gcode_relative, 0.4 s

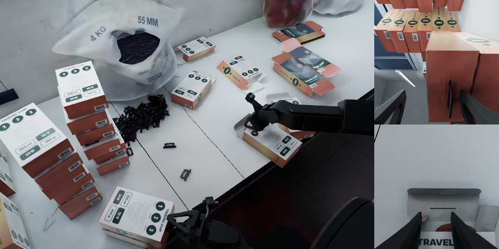R 489 -195 61, 56 9 -82, 15 -99 0, 36. L 319 287 103, 79 62 0, 1 -1 -100, 67. Camera 77 399 832, 54 -37 -75, -58 -82 -1

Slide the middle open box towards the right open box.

T1 G91 G1 X2.7 Y-0.6 Z31.2 A0.0 B0.5 C-0.3 S36.4
T2 G91 G1 X1.1 Y0.5 Z0.0 A0.0 B0.0 C0.0 S68.0
